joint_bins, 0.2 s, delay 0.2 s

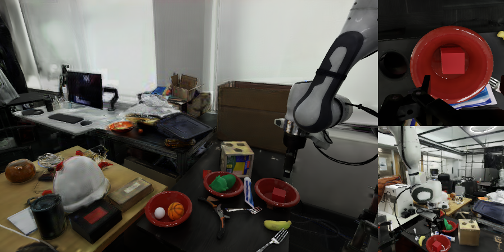R joints -10 30 -2 -140 1 170 -29, 452 -102 159, -2 -1 -100, -25 97 0, 89. Camera 247 611 586, 69 -63 -35, -67 -74 0

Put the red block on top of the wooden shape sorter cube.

128 128 128 128 128 128 128 255
